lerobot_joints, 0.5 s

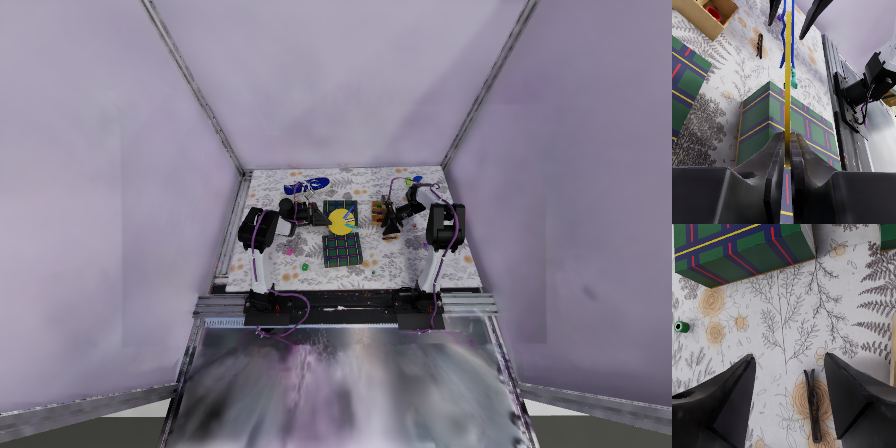R joints -1 117 84 -78 -57 -91, 311 -187 87, -18 84 -51, 94 0 -34, 50. L joints -12 121 50 74 76 -50, 336 57 116, 3 -100 1, -69 -1 73, 3. Camera -169 10 958, 50 2 -86, 0 -100 -2
{"right_j1.pos": -1.1, "right_j2.pos": 117.0, "right_j3.pos": 83.9, "right_j4.pos": -77.9, "right_j5.pos": -56.8, "right_j6.pos": -91.4, "right_grip.pos": 60, "left_j1.pos": -12.4, "left_j2.pos": 120.7, "left_j3.pos": 49.7, "left_j4.pos": 74.0, "left_j5.pos": 76.1, "left_j6.pos": -49.8, "left_grip.pos": 3}

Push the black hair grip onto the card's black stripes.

{"right_j1.pos": -5.8, "right_j2.pos": 111.6, "right_j3.pos": 76.3, "right_j4.pos": -71.3, "right_j5.pos": -46.9, "right_j6.pos": -103.1, "right_grip.pos": 60, "left_j1.pos": -12.4, "left_j2.pos": 120.7, "left_j3.pos": 49.7, "left_j4.pos": 74.0, "left_j5.pos": 76.1, "left_j6.pos": -49.8, "left_grip.pos": 0}
